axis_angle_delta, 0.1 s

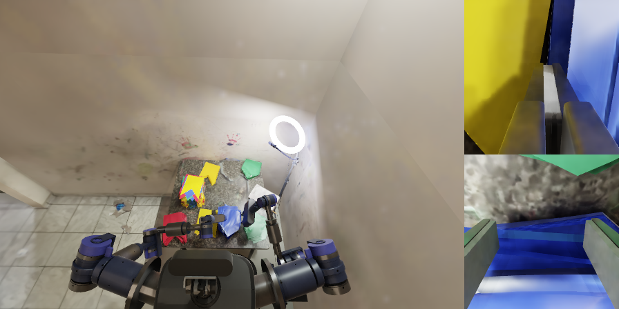R 377 -156 68, 4 29 -96, -99 11 -1, 50. L 370 19 70, 33 -12 -93, 10 -98 16, 0. Camera -96 -66 1356, 63 -1 -78, 1 -100 2

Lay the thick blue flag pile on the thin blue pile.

right position: -0.1 0.2 -0.4; rotation: 0.84 0.12 -0.53 0.4; gripper: 5.0
left position: 0.0 -0.4 -0.4; rotation: -0.96 -0.17 0.20 0.7
